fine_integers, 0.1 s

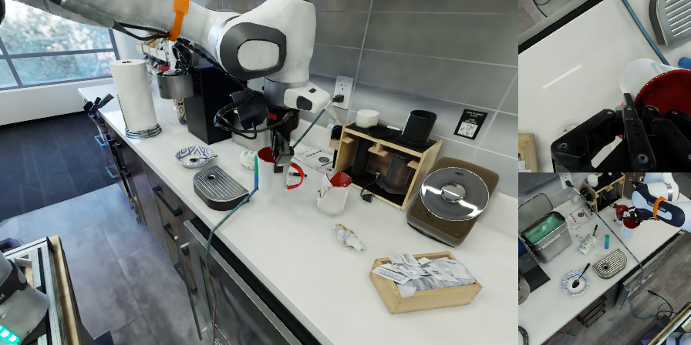R 612 -202 188, 2 6 -100, 47 88 7, 6. Camera 241 -588 511, 53 66 -54, 78 -62 1
61238,-20193,18833,7616,30376,1048,579

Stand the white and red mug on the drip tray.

60343,-17215,20531,6690,30519,977,0
